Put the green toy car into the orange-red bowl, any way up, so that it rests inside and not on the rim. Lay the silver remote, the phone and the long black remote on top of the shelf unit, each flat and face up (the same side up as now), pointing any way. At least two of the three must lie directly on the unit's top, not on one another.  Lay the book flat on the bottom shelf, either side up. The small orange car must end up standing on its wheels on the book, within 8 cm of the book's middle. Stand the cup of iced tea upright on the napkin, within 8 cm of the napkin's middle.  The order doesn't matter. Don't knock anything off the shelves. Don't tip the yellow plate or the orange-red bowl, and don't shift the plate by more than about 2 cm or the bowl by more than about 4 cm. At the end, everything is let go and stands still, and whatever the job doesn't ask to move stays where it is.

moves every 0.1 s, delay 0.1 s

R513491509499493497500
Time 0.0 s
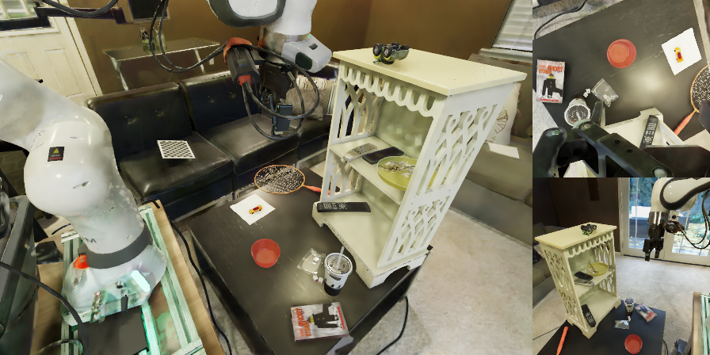C536 R502567390487597520477477595084e403474331

R526482517499486494500
R544468529498476490500
R559459536497470488500
R568457539497466487500
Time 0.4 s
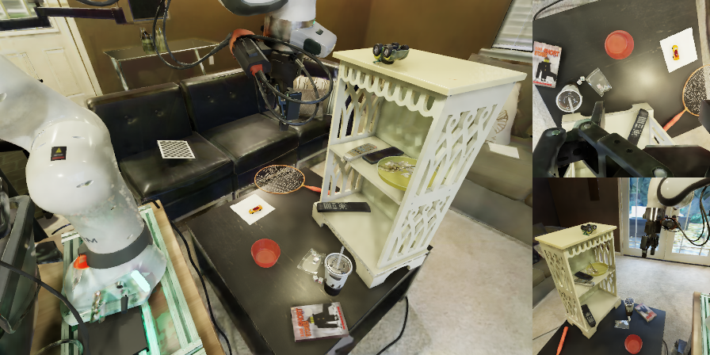C536 R508561395491598519463479590084e407473333

R571458539498464487500
R572461537498462487500
R572461535498462488500
R573461534499462488500
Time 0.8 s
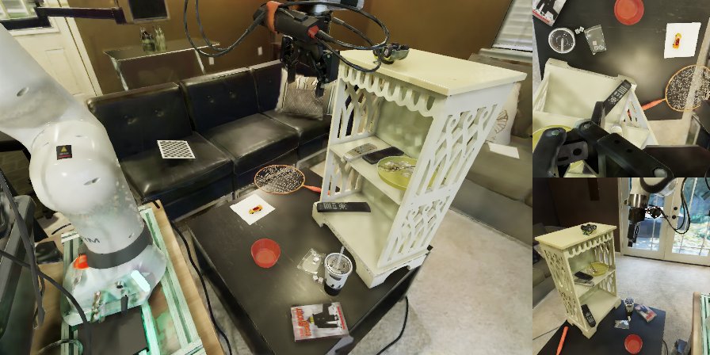C536 R526549407500598518431487571084e419472339

R573460534499462488500
R573461535499462487500
R572461537499461487500
R571463539500461488500
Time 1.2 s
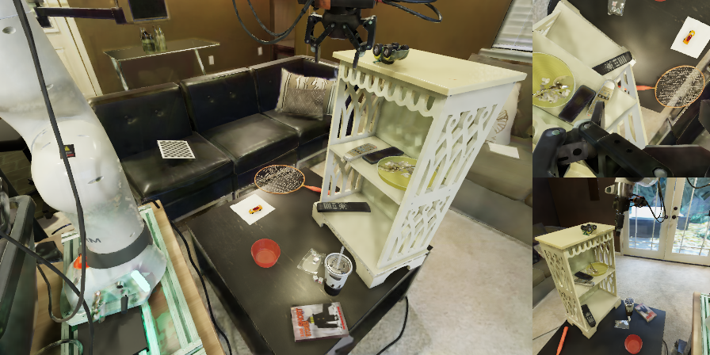C536 R545538417507598520409499541084e433473348

R571463541501461489500
R570466541501463489500
R570469541501464489500
R562476536501468491500
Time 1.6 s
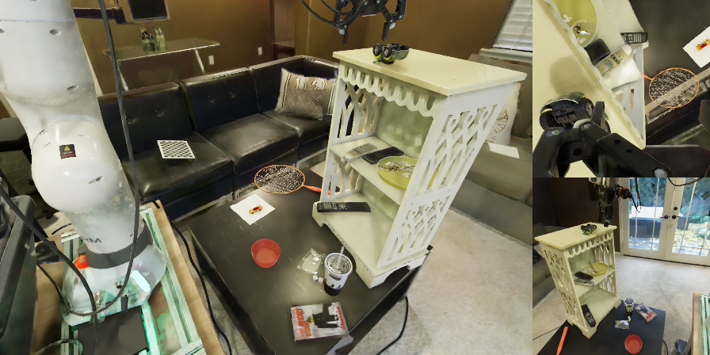C536 R563528428512597523401511505084e448477358

R555482531502472493500
R544492525502479495500
R535499521502484496500
R523499515502490498500
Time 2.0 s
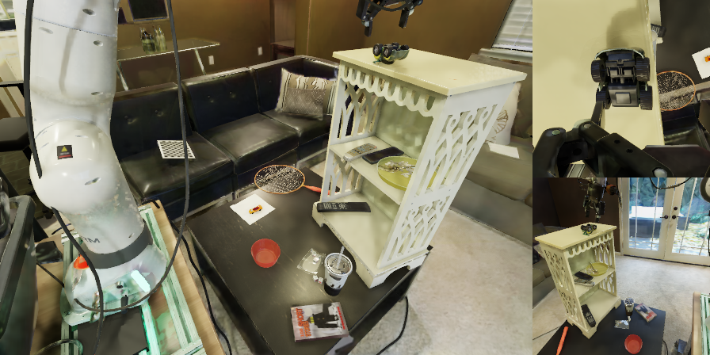C536 R577525436513596526404519480084e462486367

R513497510502493499500
R507493506502496500500
R503492503503497500500
R502492501503498500500
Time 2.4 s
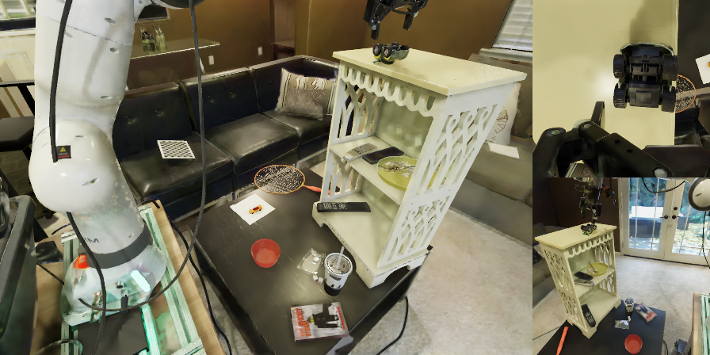C536 R581526439513596526405520474084e467491369

R501493501503498500500
R501495500
R500497500
R500500501
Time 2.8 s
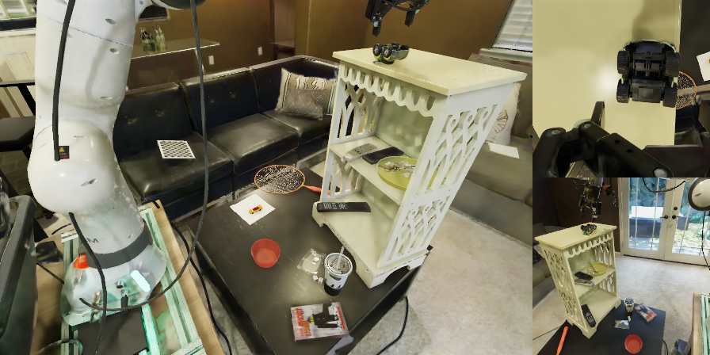C536 R581524439513595529406521473084e468491369

R500501502
R500502501
hold
hold
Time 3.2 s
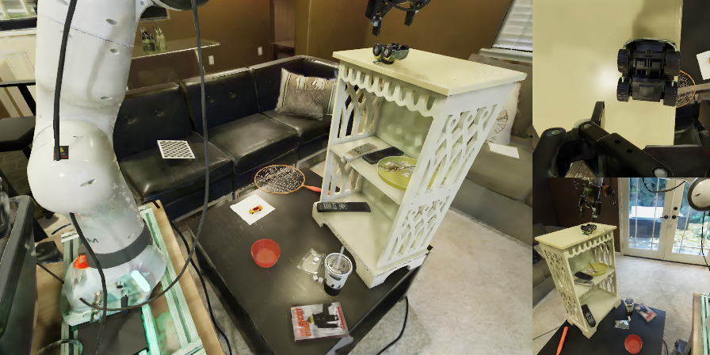C536 R581524439513595529406521473084e468491369

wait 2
R499507503496499499500
R498514507492498498500
R500525510492498498500
R502532510493499498500
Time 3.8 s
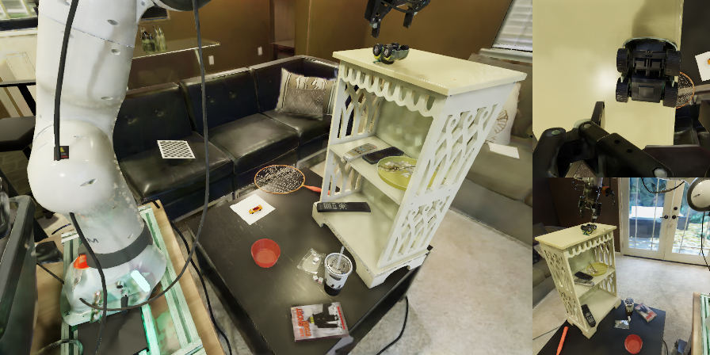C536 R581526440512595528406520472084e468492370

R505533508495500498500
R508532505496501497500
R507524502497501497500
R504517501497501497500
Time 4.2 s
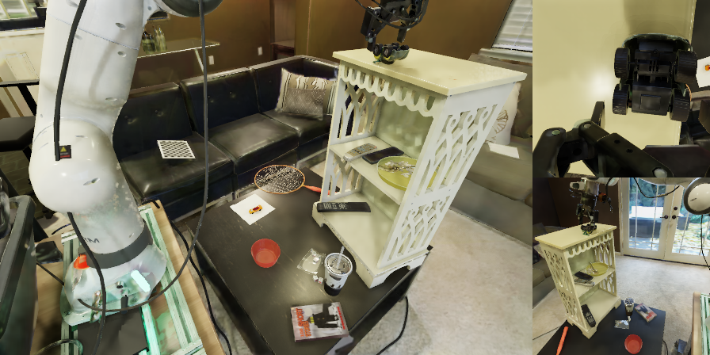C536 R581535443511596525406519470084e470493372

R502509500497501497500
R501504499497501496500
R501502499498501496500
R501502498498501496500
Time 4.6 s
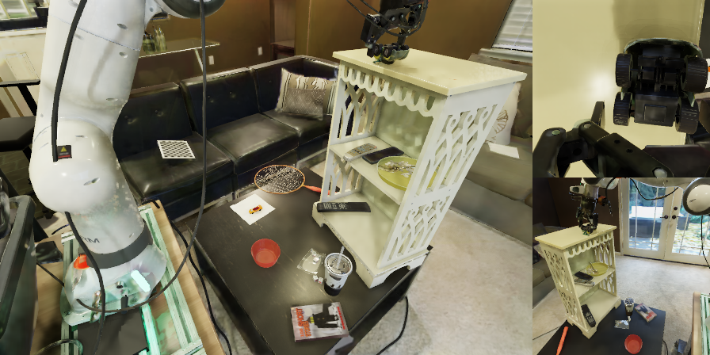C536 R582538444511596525406518470084e470494372

R500502498497501497500
R499502497497501497500
R498501498498501498500
R497500498
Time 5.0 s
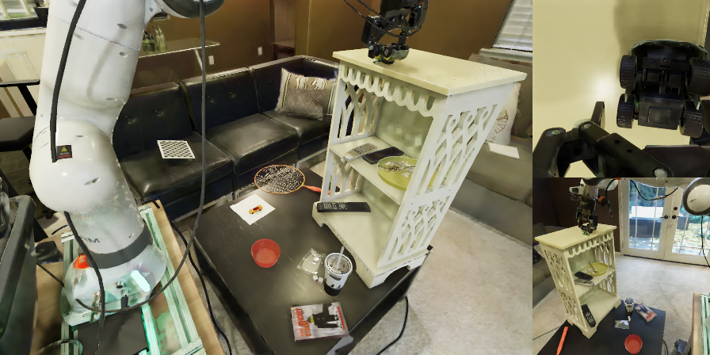C536 R583539444513596524407520469084e470494372

R497498497499501500460
R498498497500501500460
R499498498500501500460
R500500499500501500460
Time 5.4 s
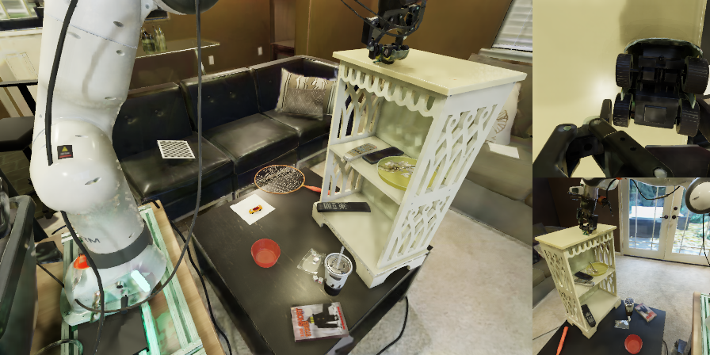C536 R582538444514596523407521470071e468493372

R501501500500501500460
R501501500500500500460
R501501500500500500460
hold
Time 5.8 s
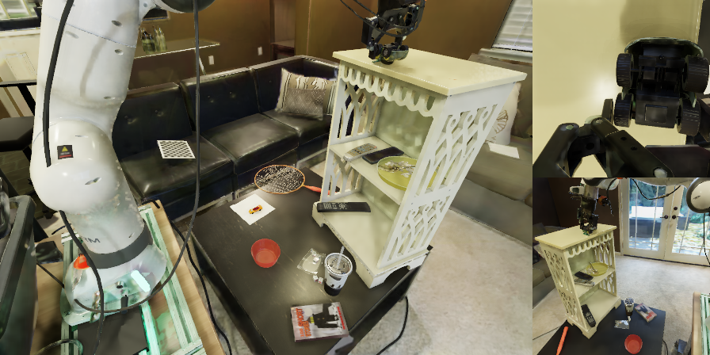C536 R582538443514596523407521470069e468492372

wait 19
R498489500
R496478500500501500490
R482470497499505502490
R468465494499509504490
R446477488497516507490
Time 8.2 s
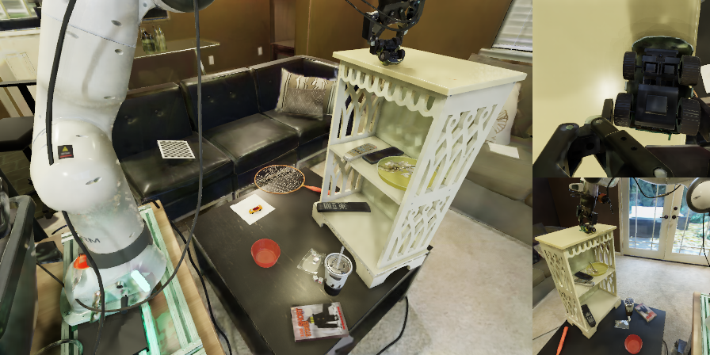C536 R580533444515596523406521473069e466490371

R428488483496521508490
R415514477494524510490
R408534474493526510490
R414555473492525509490
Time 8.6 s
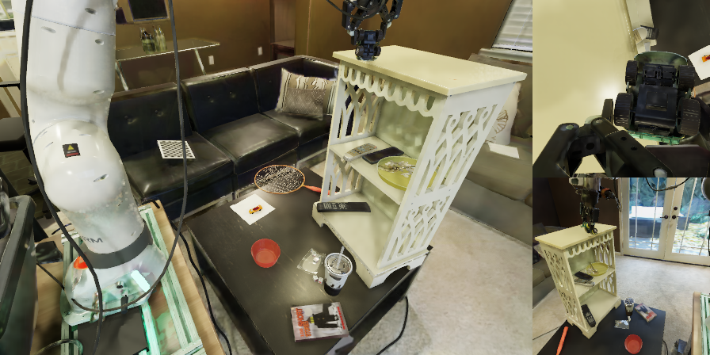C536 R563532443511598517401513493069e456483367

R421568474492524507490
R431578476492522506490
R439583479492520505490
R447584481492518504490
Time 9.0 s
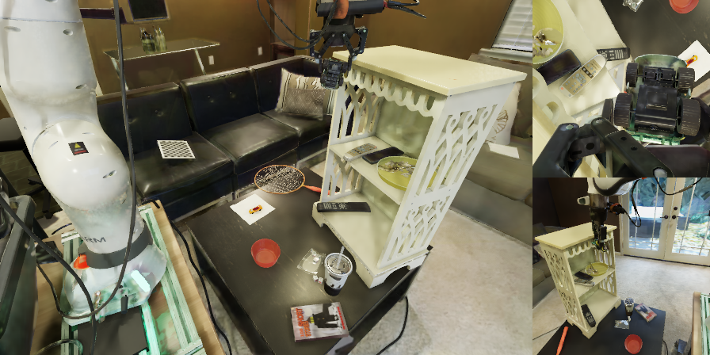C536 R544554438505600507401504514069e445477362

R453584483492517503490
R459583485491516502490
R463582487491515502490
R468583489492514502490
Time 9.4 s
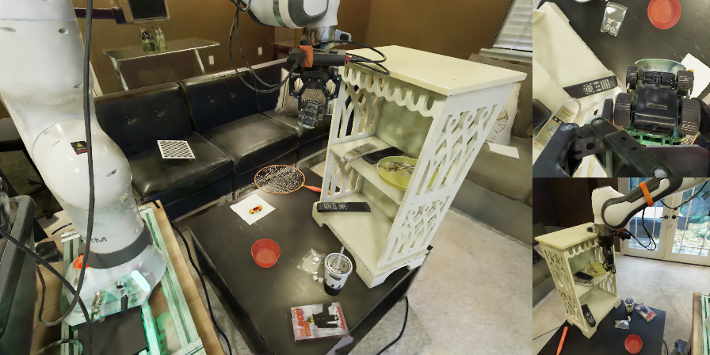C536 R533578435501600499404502528069e444477362

R472585491492514502490
R474587491492514502490
R475587491491514502490
R474587491492514502490
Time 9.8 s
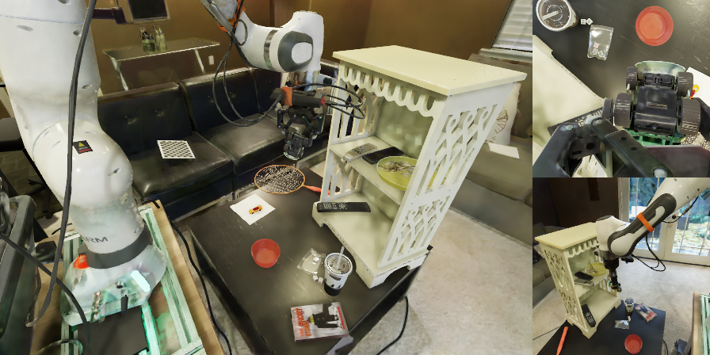C536 R524604432497600492409501541069e448480368

R473587491492514502490
R472586490493514502490
R471586488493514502490
R470585486493515501490
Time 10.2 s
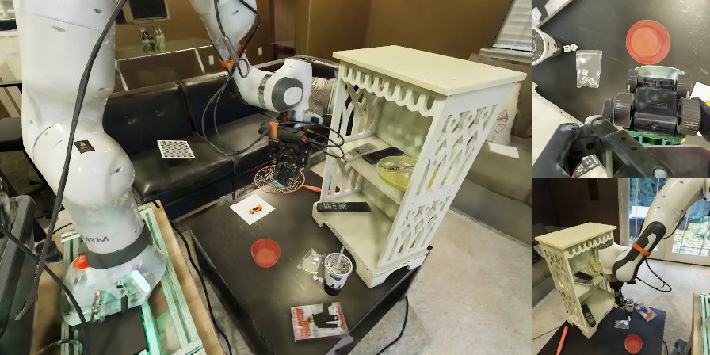C536 R516630429492599486415501553069e455487377

R470585485493515501490
R469585484493515500490
R470586484494515500490
R472587484494515499490
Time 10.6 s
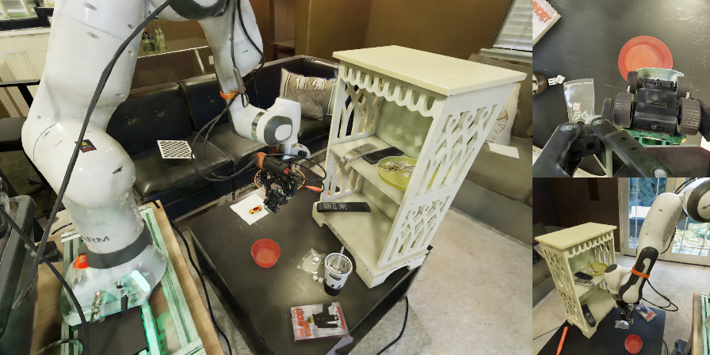C536 R506655423489597481423504564069e462498388

R474589484494515499490
R478588488495513499490
R483587492495511499490
R491578497497508499490
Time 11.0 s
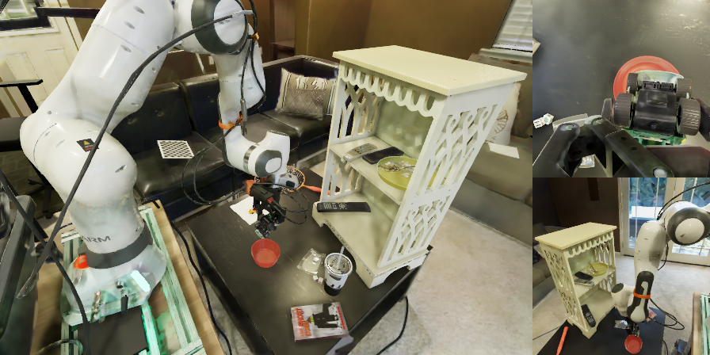C536 R497683417487596476432508573069e468516398

R496569501498506499490
R500558504499505499490
R502550506499504500490
R502545507499503500490
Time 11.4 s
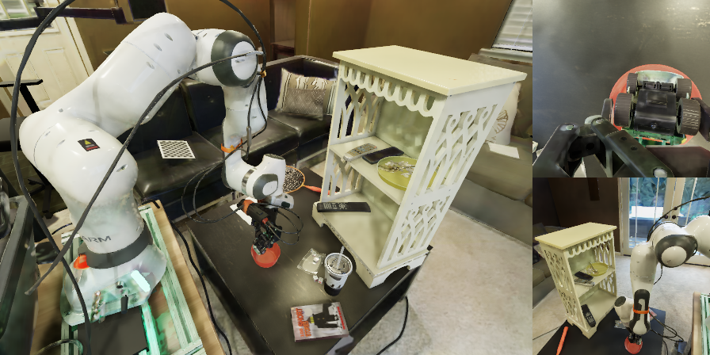C536 R495699415487596475434510574069e472530404

R501544507500503500490
R501541508500503500490
R501538508500503500490
R503530510500503501490
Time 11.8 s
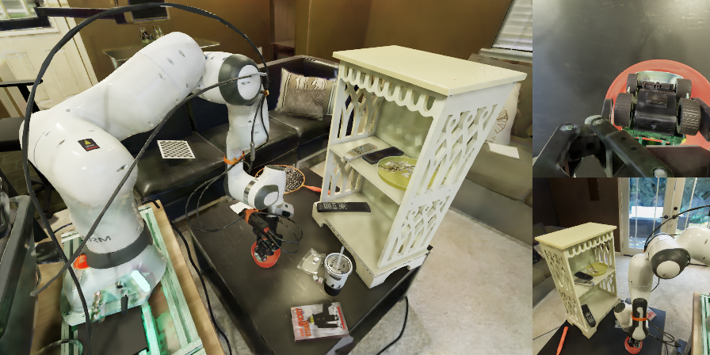C536 R496710415487596474434511574069e473541406

R505522512500503501490
R506515513500504501490
R506511512500504501490
R503507508500504502490
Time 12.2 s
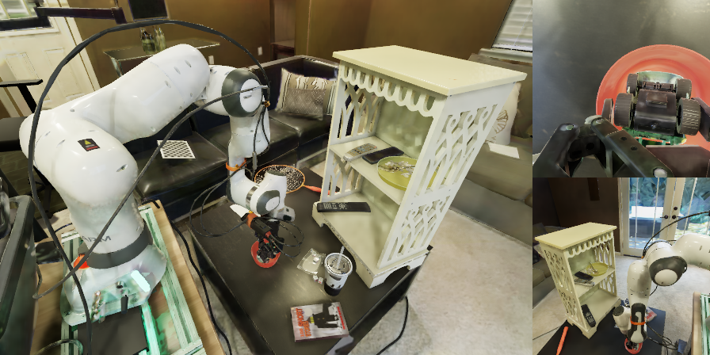C536 R498717418488596475434511574069e473548407

R500504505499504502490
R497503501498504503490
R495503500498504503490
R495502500498503503490
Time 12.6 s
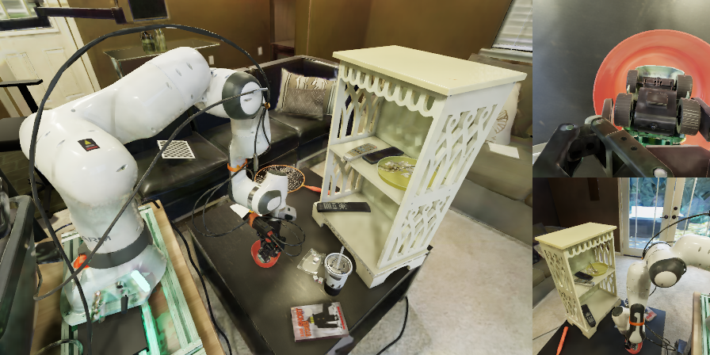C536 R500717419489597476434511574069e473549407

R495502499498503503490
R495502500499503503490
R496502501500502502490
R497501502
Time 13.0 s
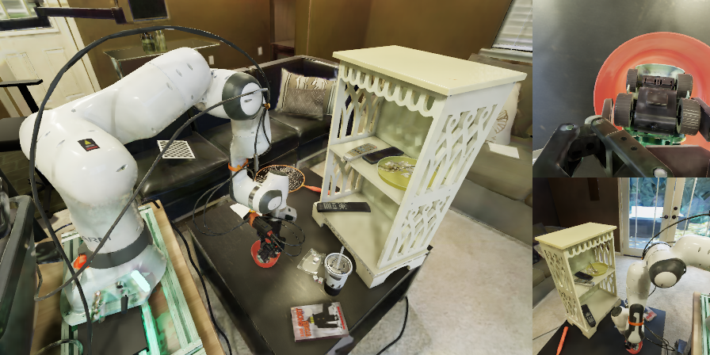C536 R499718419487596475435512575069e473549407

R498501502
hold
hold
hold
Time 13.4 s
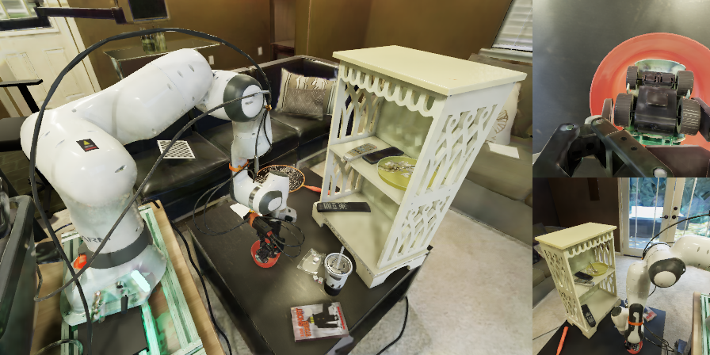C536 R499718419486596475436510576069e474550406

hold
hold
R500499500500500500514
R500499500500500500510
R500499500500500500510
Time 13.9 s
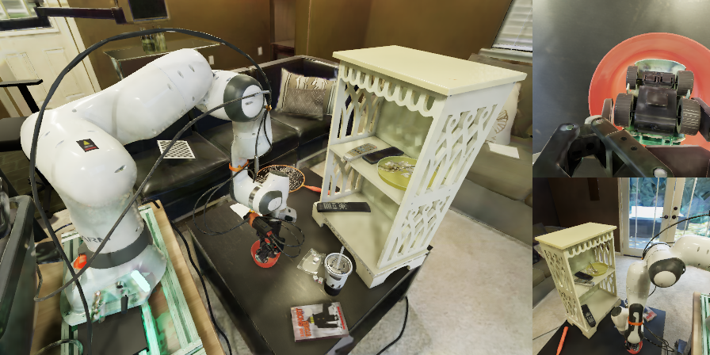C536 R499718419486596475436510576072e474550406

hold
hold
hold
R503487502501500499500
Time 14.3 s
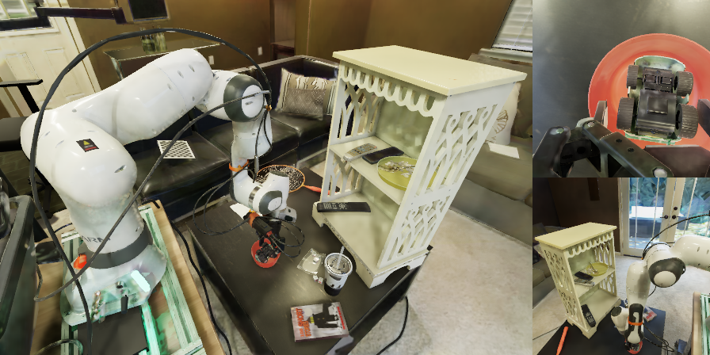C536 R499718419486596475436510576079e474549406

R506476504502500498500
R515465511504501495500
R523455516507501492500
R539450528512502486500
R551448535516503482500
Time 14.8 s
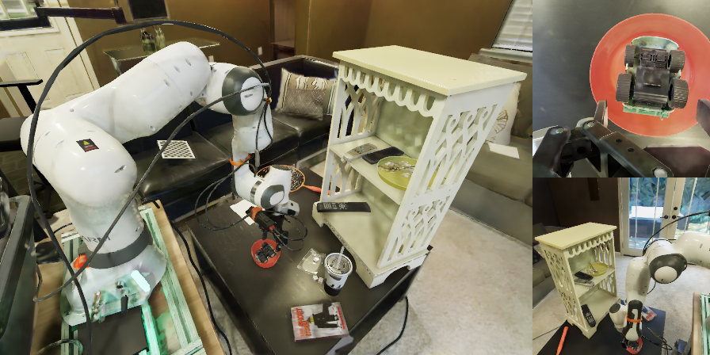C536 R504712425490597480437509577079e474545406

R560452542519503479505
R564457545521504477505
R562466544520504477500
R559473542519503478500
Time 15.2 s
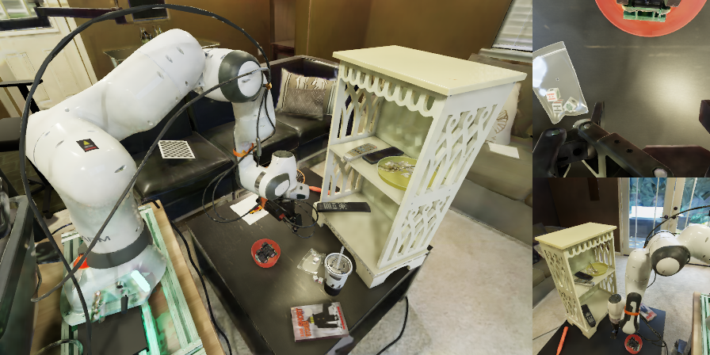C536 R525698440513599502442506581084e474538405

R563482545519503478500
R568489551519503478500
R566501550517502480500
R561511546515501482500
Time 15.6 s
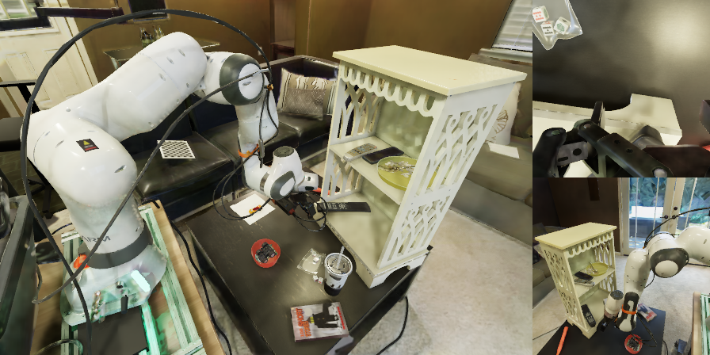C536 R541691451529594517445502584084e475541405

R548517537510500487500
R537520528507500491500
R524515520505500493500
R515510514504499495500
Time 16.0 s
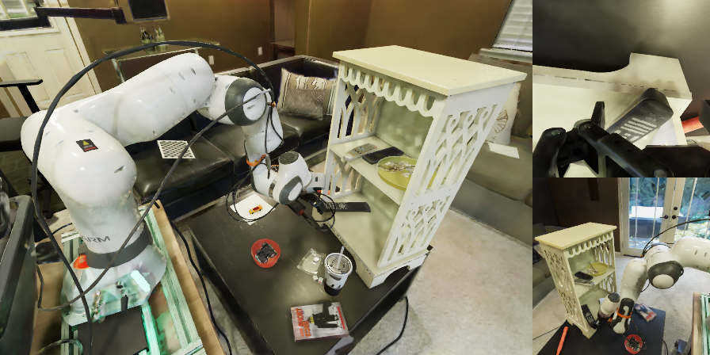C536 R554695461539589525447500585084e476554405

R509505510502499496500
R505502507502499497500
R504500506502499497500
R503500504501499497500
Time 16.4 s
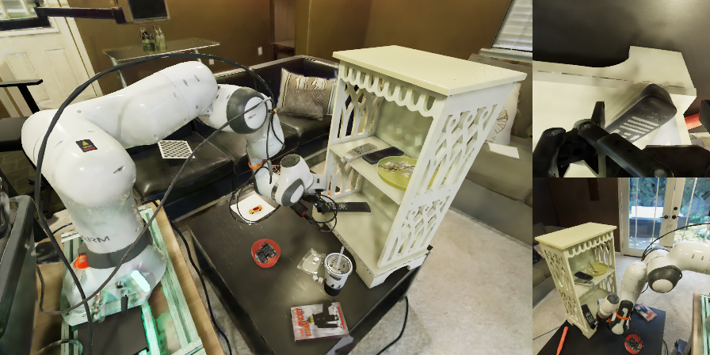C536 R556696462540588526447500585084e476558404

R502501503
R501501502
hold
R499500502
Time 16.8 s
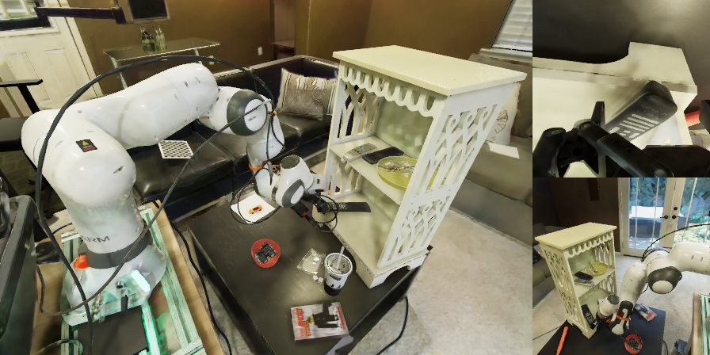C536 R557696463541587527446500584084e476559404

R498499502
R499499501
hold
hold
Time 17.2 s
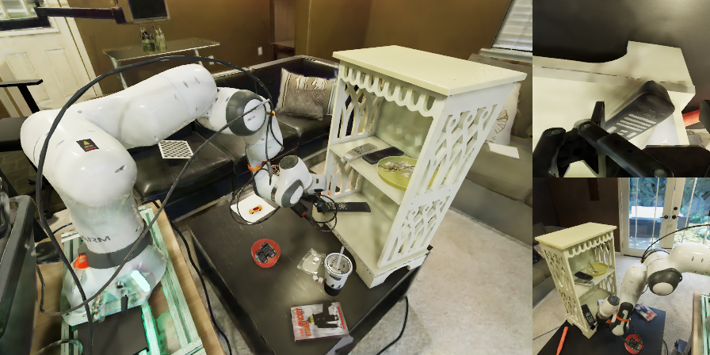C536 R556696464542587527446500584084e475560405

R500499498
hold
hold
hold
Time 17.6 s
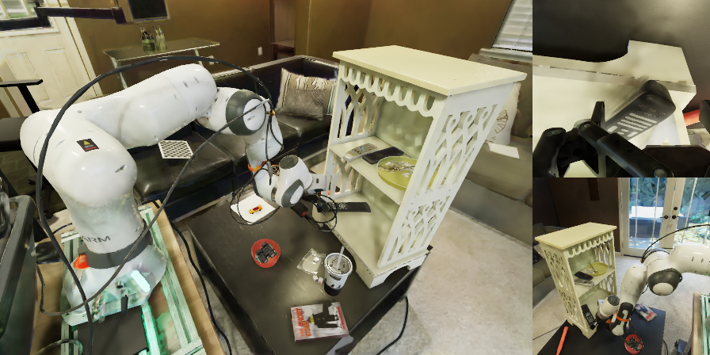C536 R557696463542586527446500584084e475561405

hold
R502508500500502501500
R506516501500504501500
R510524503500505501500
R513530505500505500500
R516527509500504500500
R518522513
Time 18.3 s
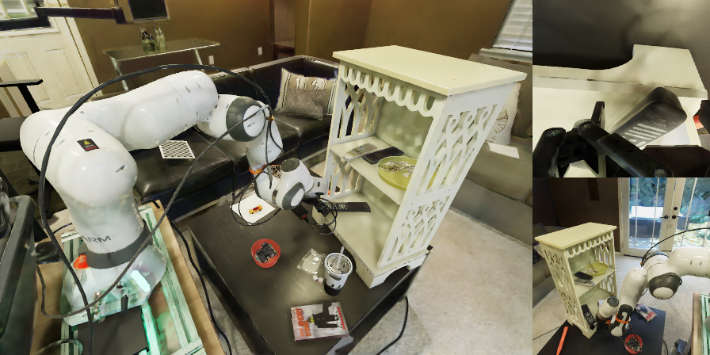C536 R559701463543587525451500587084e474566405

R514515512
R511509510
R507506506
R504505503
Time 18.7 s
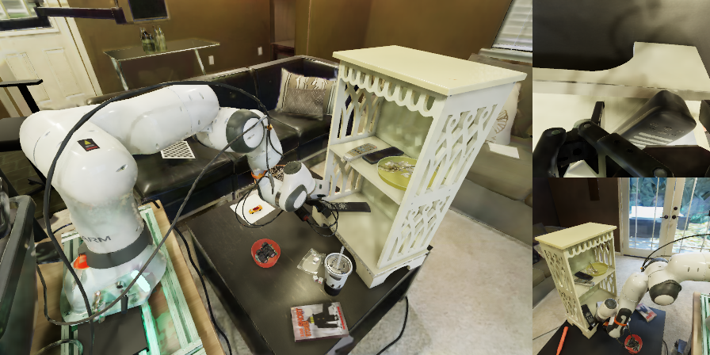C536 R562704465544586525452499587084e474572404

R503504501
R503504500
R502503500
R502502500
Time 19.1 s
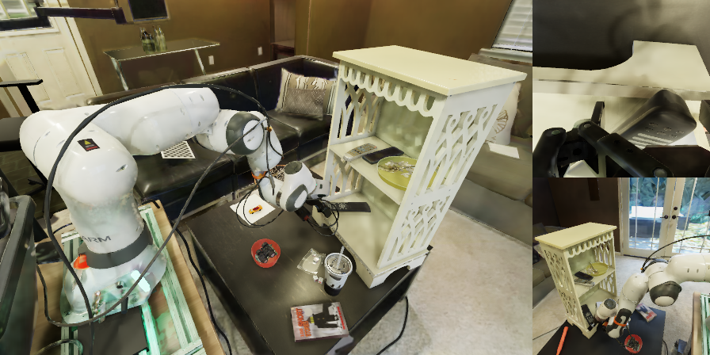C536 R563705466544586525452500588084e474573403

R502502494
R502501489
R502500483
R501499481
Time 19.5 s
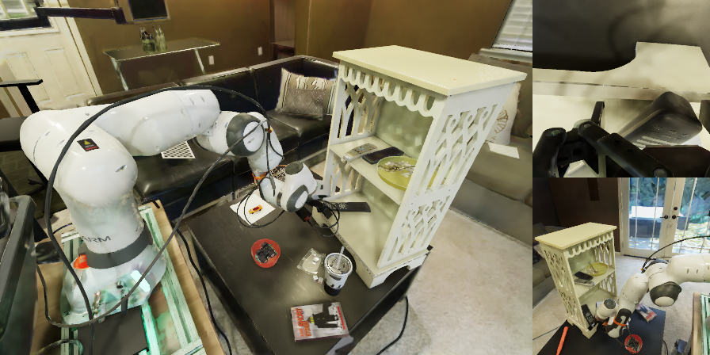C536 R564706464544587524453500588084e474574403

R500498480
R498497480
R496495480
R495494481500497500500
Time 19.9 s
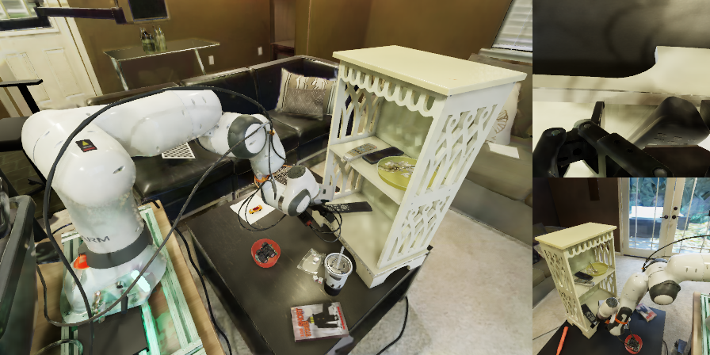C536 R565707459544587523454500589084e475574401

R493492487500497500500
R492491492500497501500
R492491496500496501500
R492490499500496501500
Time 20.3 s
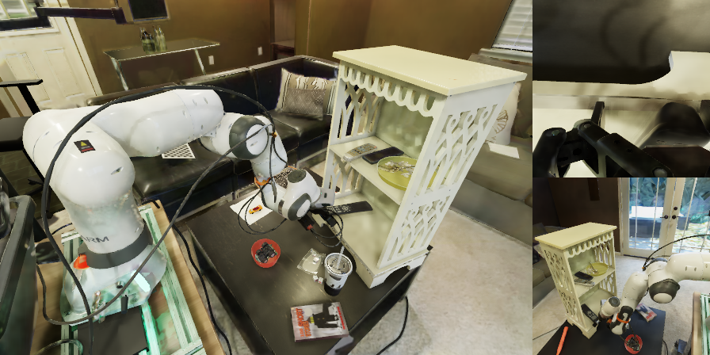C536 R566708455545587522455500589084e477573400

R489478498500496501500
R487465497500496501500
R485460497499503503500
R482459498498509505500
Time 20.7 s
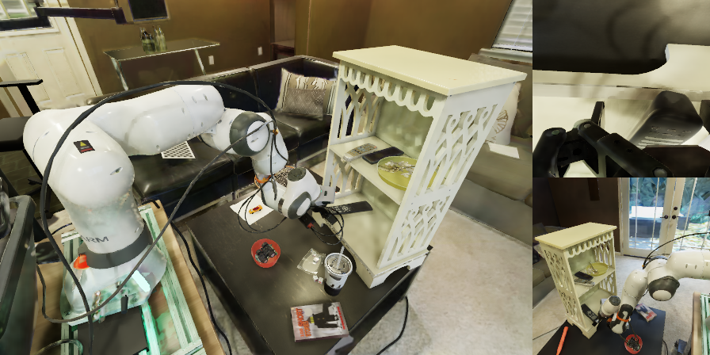C536 R566703456545586524454500589084e477570401

R481467500497513506500
R479476500496515507500
R481485496496511506500
R485492492496508504500
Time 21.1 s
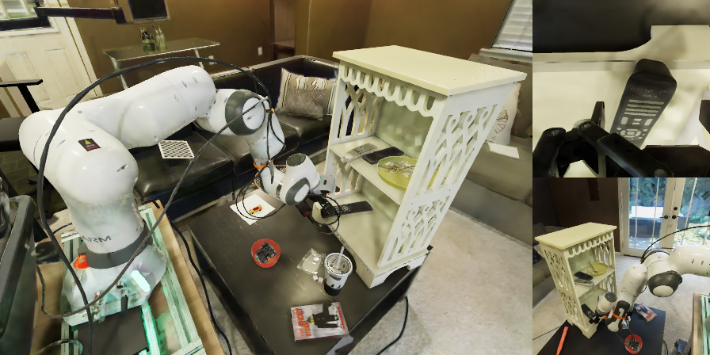C536 R564694459544587520462498593084e474560406

R490497487497505503500
R494499484497504502500
R494500486497503502500
R494499488498503502500
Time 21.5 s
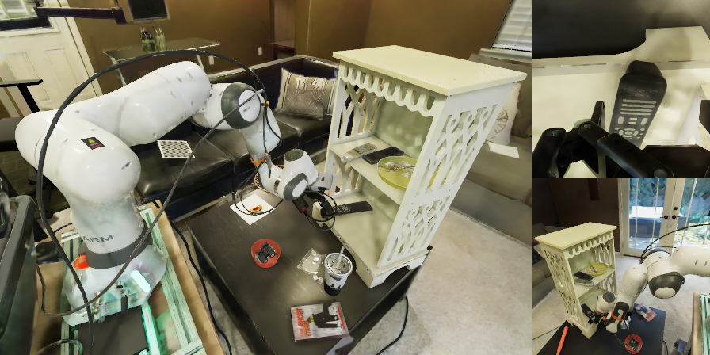C536 R563693459544588517466499594084e472558408

R494498492498502502500
R494497496
R496497499
R498498500
